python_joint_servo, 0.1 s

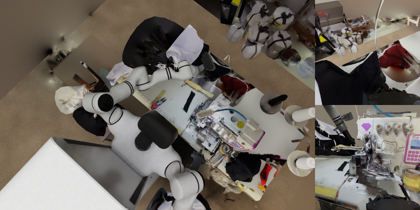R joints -43 97 -136 -70 14 -52 -4, 183 -252 38, 91 23 -34, 26 -96 6, 0. L joints -68 -119 91 45 153 58 -187, 546 5 103, 51 -27 -82, -46 -89 0, 0. Camera 3 -71 1375, 16 14 -98, 66 -75 0
right.servo_j([-0.749, 1.701, -2.375, -1.220, 0.246, -0.906, -0.062])
right.gripper.move(0.000)
left.servo_j([-1.185, -2.071, 1.586, 0.779, 2.672, 1.007, -3.266])
left.gripper.move(0.000)

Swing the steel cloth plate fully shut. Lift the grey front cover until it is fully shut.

right.servo_j([-0.697, 1.725, -2.373, -1.221, 0.274, -0.854, -0.020])
left.servo_j([-1.130, -2.094, 1.615, 0.830, 2.702, 1.003, -3.289])
